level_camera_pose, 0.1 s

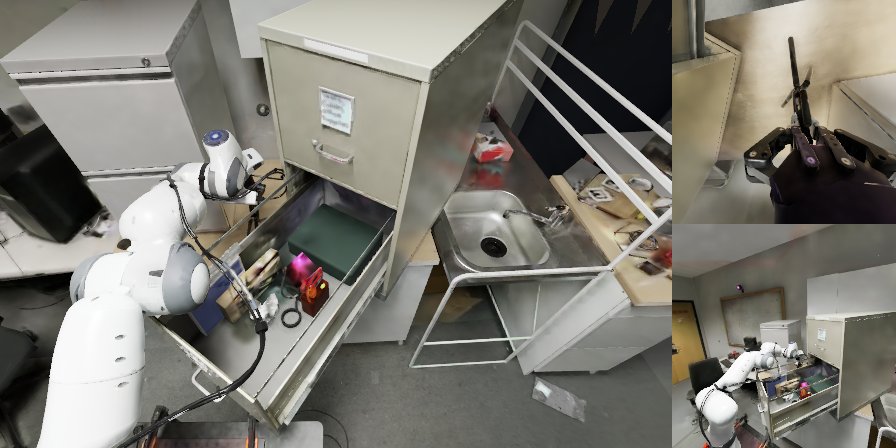R -301 823 848, 4 95 31, -99 1 11, 24. Camera 1006, 0 75 66, 100 0 0
R425706462504595531401501511024

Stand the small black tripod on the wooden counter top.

R423707464503594534400500508000
